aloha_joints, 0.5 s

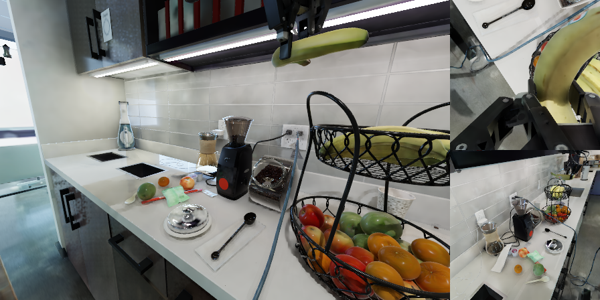R joints -28 -6 -13 -100 4 100 81, 432 -349 470, 13 -1 -99, 83 -55 12, 39. Camera 90 -409 356, 84 49 -22, 51 -86 3
[-0.487, -0.113, -0.219, -1.750, 0.064, 1.752, 1.420, 0.44]

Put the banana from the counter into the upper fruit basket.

[-0.872, 0.247, -0.038, -1.367, 0.223, 1.769, 1.283, 0.43]
